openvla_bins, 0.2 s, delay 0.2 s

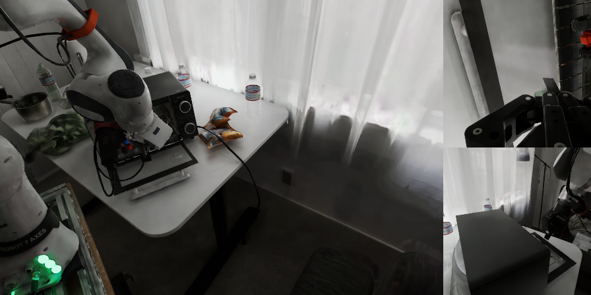R -238 16 852, -14 42 89, -30 -88 37, 0. Camera 653, -7 -77 -63

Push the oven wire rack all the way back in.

126 131 137 129 128 127 1
